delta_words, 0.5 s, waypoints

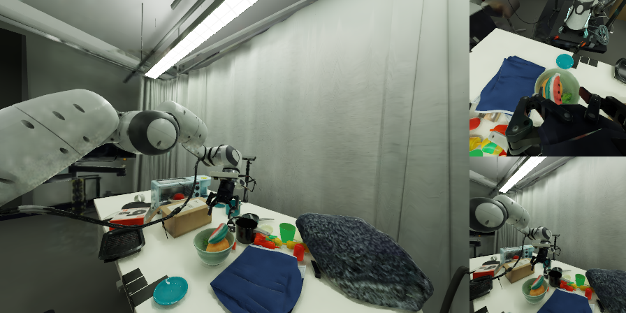R -59 284 605, -19 77 -61, -95 1 31, 88. Camera 449, 0 4 100, 100 -3 0

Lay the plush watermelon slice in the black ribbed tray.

R right 20 down 13 away 9 tipnear 3 ccw 3 tipleft 1
